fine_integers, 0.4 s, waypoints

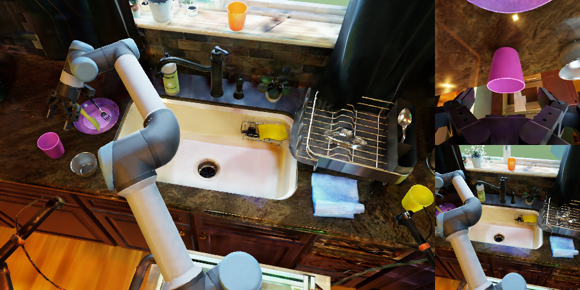R 428 726 125, -65 31 -70, -44 -90 1, 85. Camera -204 27 1118, 54 9 -84, 17 -99 0
42797,72622,12534,-26743,6201,11359,8472

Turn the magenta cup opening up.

43378,72324,16746,-28029,6463,8784,8490
